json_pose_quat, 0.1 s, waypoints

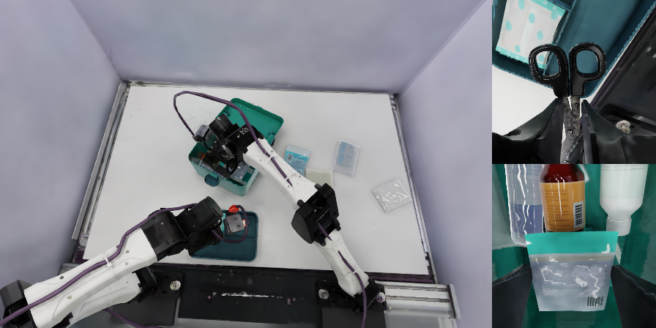R 386 83 84, 21 34 -92, 90 -44 4, 74. L 131 144 115, 13 -25 -96, -90 -43 -1, 19. Camera 49 10 866, 39 2 -92, 5 -100 0
{"right": {"position": [0.386, 0.083, 0.084], "rotation": [0.092, -0.830, -0.519, -0.182], "gripper": 0.074}, "left": {"position": [0.131, 0.144, 0.115], "rotation": [0.070, 0.835, -0.532, 0.122], "gripper": 0.019}}

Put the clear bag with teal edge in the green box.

{"right": {"position": [0.382, 0.073, 0.064], "rotation": [0.093, -0.830, -0.527, -0.155], "gripper": 0.064}, "left": {"position": [0.124, 0.083, 0.095], "rotation": [0.123, 0.745, -0.641, 0.142], "gripper": 0.005}}
